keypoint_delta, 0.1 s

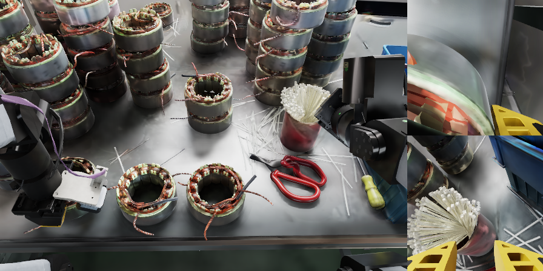R 253 379 396, 24 56 79, 75 41 -52, 27. L -279 482 255, -5 100 -1, -1 -1 -100, 28. Camera 539, -2 74 67, 100 2 0

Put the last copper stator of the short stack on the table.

R498506503516485505507485508 L500525502511501525511501469
